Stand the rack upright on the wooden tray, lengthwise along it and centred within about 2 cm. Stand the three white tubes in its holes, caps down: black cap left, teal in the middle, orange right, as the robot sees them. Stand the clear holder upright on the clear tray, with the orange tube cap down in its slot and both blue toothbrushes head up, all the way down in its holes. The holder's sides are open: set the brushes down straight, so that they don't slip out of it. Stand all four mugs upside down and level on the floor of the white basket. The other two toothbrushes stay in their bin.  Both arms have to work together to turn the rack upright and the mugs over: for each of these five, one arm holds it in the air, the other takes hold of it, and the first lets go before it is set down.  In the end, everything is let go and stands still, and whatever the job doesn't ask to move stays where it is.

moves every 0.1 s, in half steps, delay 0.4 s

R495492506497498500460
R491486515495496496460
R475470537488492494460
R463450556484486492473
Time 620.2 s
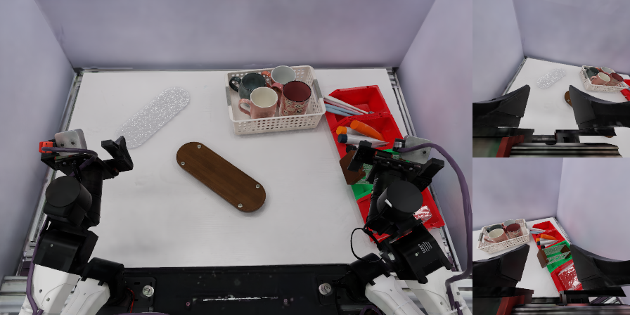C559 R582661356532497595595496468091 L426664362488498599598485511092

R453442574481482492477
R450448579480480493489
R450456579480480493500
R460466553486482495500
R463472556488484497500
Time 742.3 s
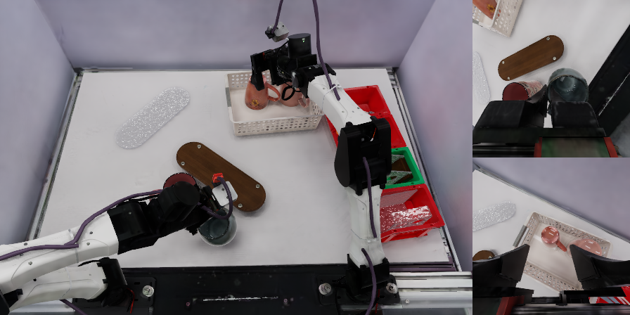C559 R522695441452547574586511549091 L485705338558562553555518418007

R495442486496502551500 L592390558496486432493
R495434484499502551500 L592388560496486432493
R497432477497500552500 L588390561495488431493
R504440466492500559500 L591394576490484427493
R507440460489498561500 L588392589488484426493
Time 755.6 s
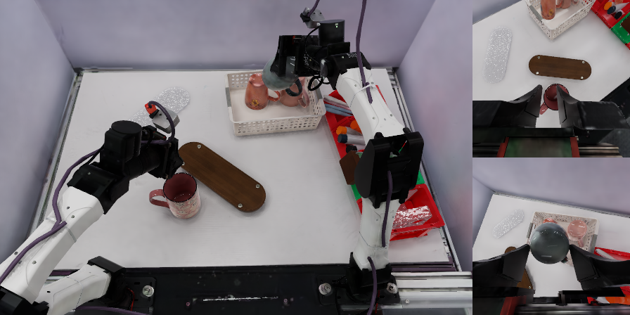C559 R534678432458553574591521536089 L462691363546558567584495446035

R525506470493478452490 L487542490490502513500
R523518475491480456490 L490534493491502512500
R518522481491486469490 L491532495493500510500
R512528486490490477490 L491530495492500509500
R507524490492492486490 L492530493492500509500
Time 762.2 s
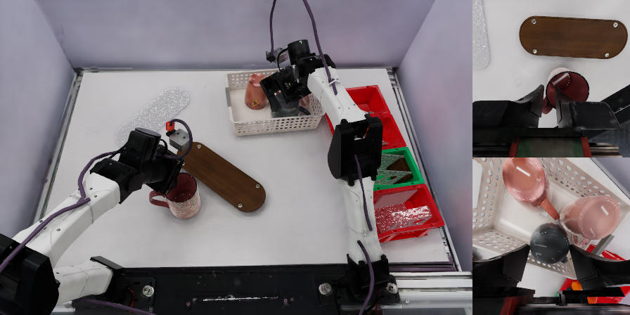C559 R537716431475585547584494555089 L458712359535579550583500444026

R504508495
R502508493
R504506495
R502504496
R502502496
R502502496
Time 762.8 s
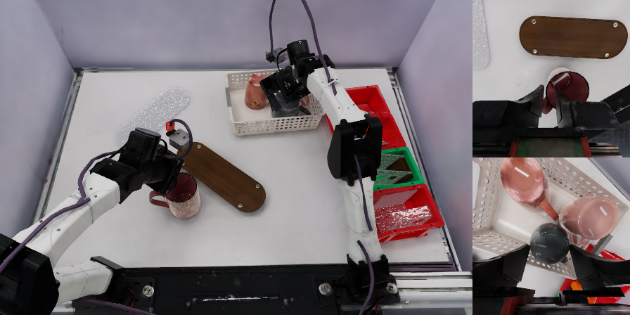C559 R537716431477585548584493554089 L458712359535579550583500444026

R502502496
R502502496
R502502496
R502502496
R502502496
R502502496
R502502496
R502502496
R502502496
R502502496
R502502496
R502502496
R502502496
R502502496497500500514 L500500500500500500474
R502502496 L500500500500500500474
R502502496 L500500500500500500483
L502500499499500498495
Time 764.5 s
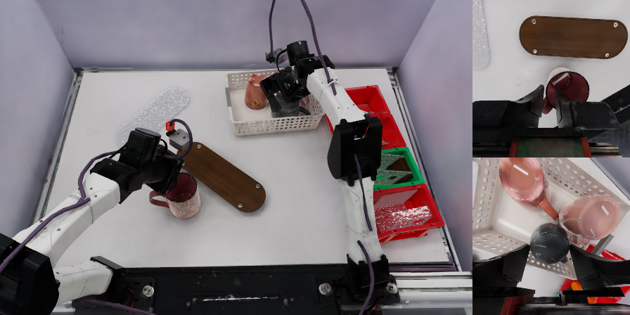C559 R537717431477585548584493554089 L458712359535579550583500444026

L502500499499500498494
L502500499499500498494
hold
R498498504
R498492504
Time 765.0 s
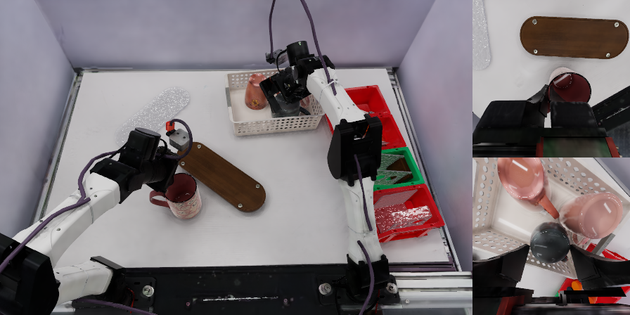C559 R538717430477585547584493554091 L457712360534579550582500443006

R498488504
R498474504504500502500 L500492497502500499494
R498464507508500504500 L499484496506500498494
R496446505512500506500 L497462490515500493494
R495422506516502508500 L494440482524500489494
R489396509519508518500 L490412470538500484494
R485376509522514526500 L490388470550500479494
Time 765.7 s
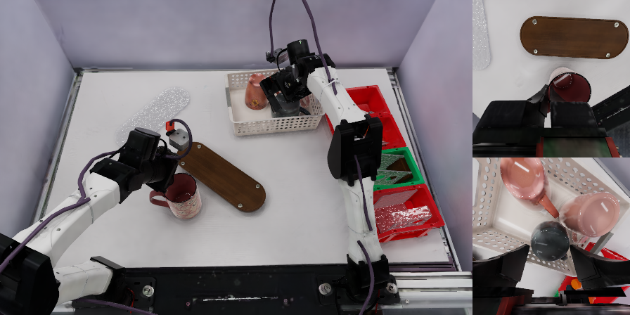C559 R538716430477585547584493554091 L457712360534579550583500443006

R475378514519522538500 L498386484552496473494
R469388516515526546500 L506398495547494466494
R465410520513528553500 L523422520532488460494
R461428522512528559500 L537432545523484452494
R460436520512528561500 L552430571517480444494
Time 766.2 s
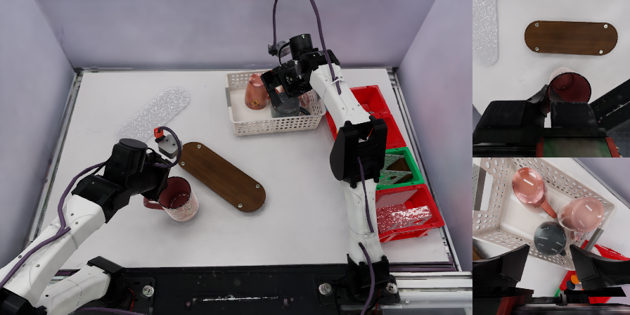C559 R537706430475581552587495550091 L454702353540567562583504444006

R462442519510526563500 L561422586517478437494
R463438521512526564500 L568416594516478432494
R462436519512524564500 L568412594518478428494
R463432514510522565500 L568406594518480425494
R463426511511520567500 L566404593518480425494
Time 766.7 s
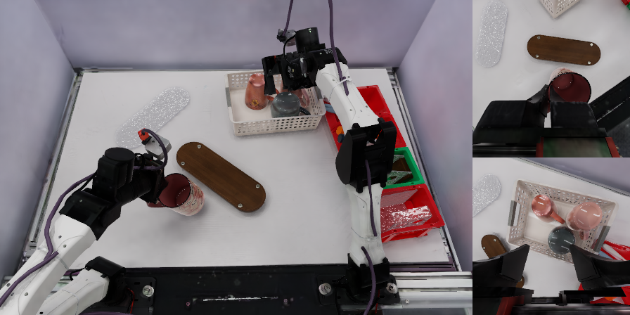C559 R530698430463573558592519534091 L458700355545559567587489452006

R465424504510518568500 L564402590517482424494
R469422499510516568500 L561402586517484424494
R471420492508512570500 L559398583516486422494
R473418488507510568500 L557398580516488422494
R476416478507506568500 L555396574516490422494
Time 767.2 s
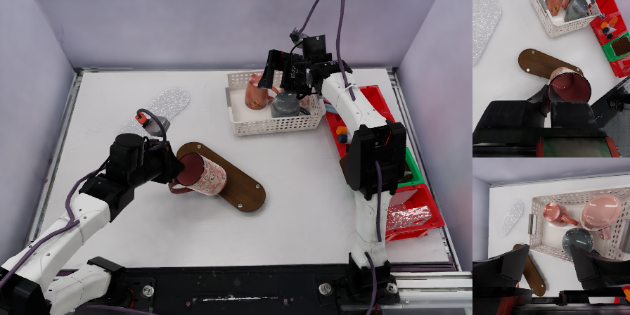C559 R524695429452561563585549519091 L468700368551550570585460466006

R478416471504506568500 L552394571516492422494
R481416462504502568500 L548392566515492421494
R486416455501500567500 L543392563515494421494
R489416446500496566500 L538394556515496421494
R492418438500494566500 L535394552515498421494
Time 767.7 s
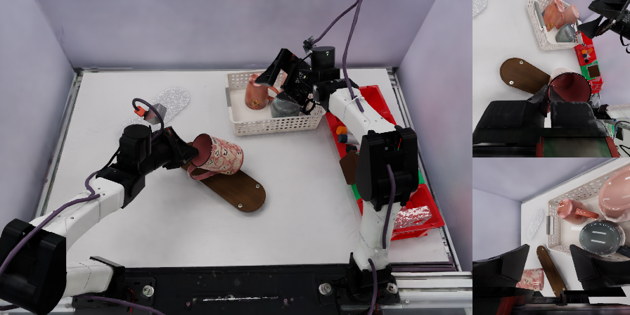C559 R520690424440545566565576508091 L476699379557539572570432480006

R494422429498490562500 L531394544513500422494
R492426428498490560500 L528392539513502425494
R494432446503490546500 L522390529518502438494
R485440454505490536500 L517390525520502441494
R479446463506490528500 L513392520520502444494
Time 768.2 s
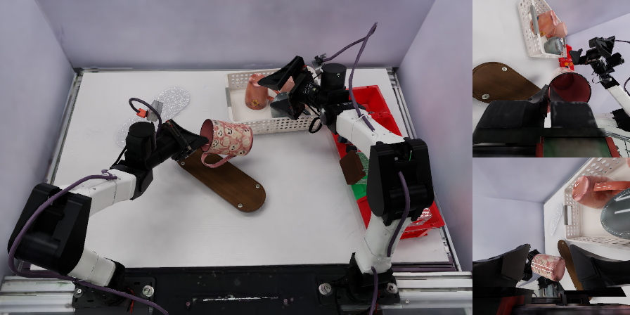C559 R519684414430530565538593499091 L482699387563527573547412492006

R476458463505492524500 L512400519520504447494
R482464471508494517500 L508406514523502457494
R476468475510494513500 L506406511524502462494
R475472481510494510500 L503404508523502465494
R475474484510496507500 L503406508524502466494
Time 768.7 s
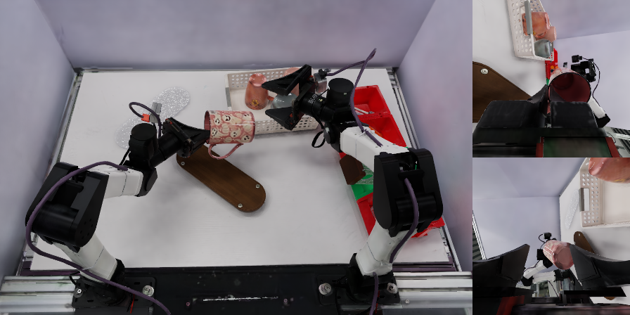C559 R518678405423516562515599493091 L485697391568515572520402502006

R475480484509496505500 L500414507523502467494
R477482487509498505500 L500418507522500470494
R479482489509498505500 L500420507521500471494
R481484492510500503500 L499418506521500471494
R486484495510500503500 L499418506523500475494
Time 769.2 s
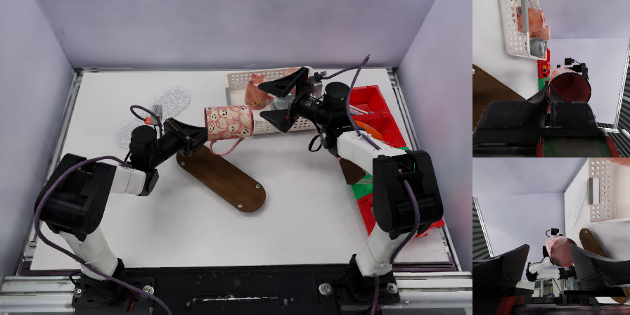C559 R514676402421513560510599492091 L485696392570509571507400505006

R492484496510502503500 L496418505526500478494
R496484498510502503500 L496418505527498482494
R498486497510502503500 L496418505528498484494
R498484497510500503500 L498420504526498485494
R496484495510500503500 L498424504527498486494
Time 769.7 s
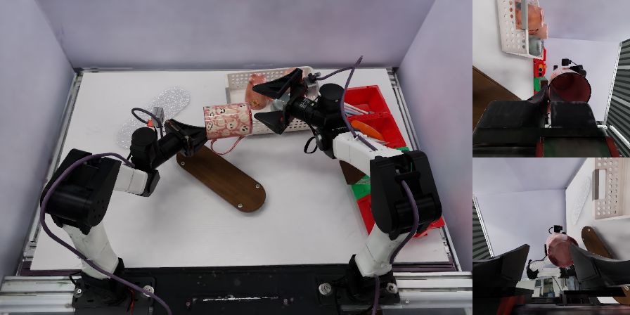C559 R511676401420512559510599493091 L486696392571506570501400508006

R498484497510500503500 L498432504524498489494
R498488497507500502500 L498440504522498493494
R499490498 L498450504518498494494
R500496500 L498460504515498496494
L498468504512498499494
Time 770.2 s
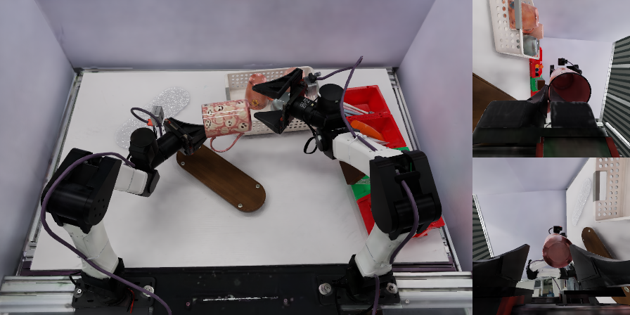C559 R511675401420510559509599495091 L486692393571500570496400505006

L498478504507498500494
R500504500 L500492503
R500504500 L500504503
L501512502
R500504500 L501514502
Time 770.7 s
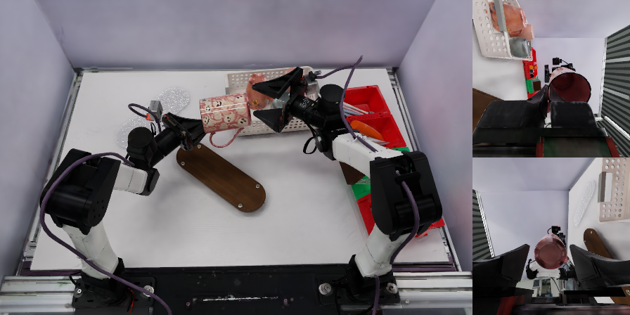C559 R511673401420508560508600498091 L485686393571492570492400496006

L500514503
L500514503
L501512502
L501512502
L500512500
L500510500
L500508500
L500506500
L500504500
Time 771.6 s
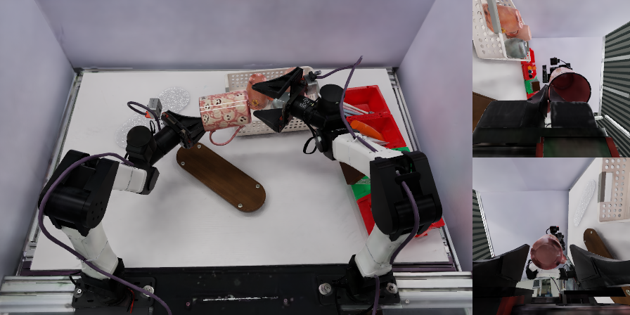C559 R511673401420508560508600498091 L485685393571492570493400496006

L500504500
R499502498 L500504500
R498498497502498499500 L500504500
R494496492503496498500 L500504500
R491492489506492498500
R490488487506492498500
R493486488509492498500
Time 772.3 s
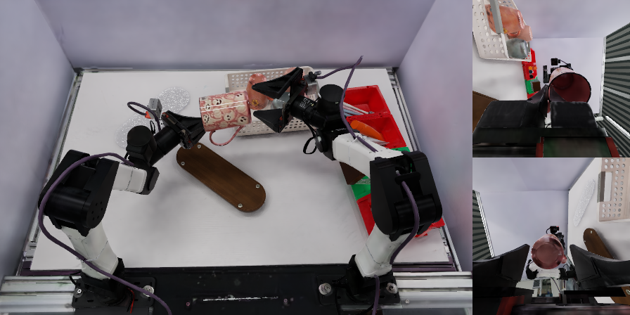C559 R511674401420508560508600497091 L485685393571492570493400496006

R495486491509494498500
R497486492509494498500
R497486492509494498500
R497486492507494500500
R497486492507494500500
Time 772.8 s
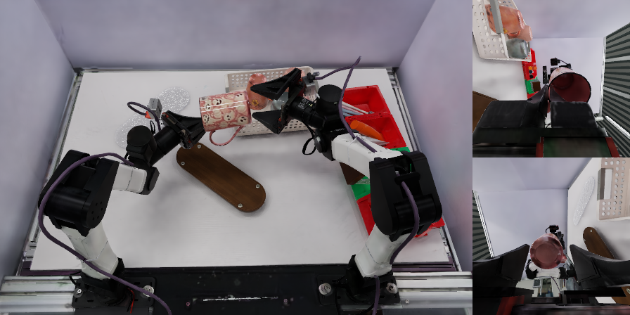C559 R510674400420509559509600496091 L485685393571492570493400496006

R497488492507494500500
R498488497504496499500
R499492498
R498492501
R500492503
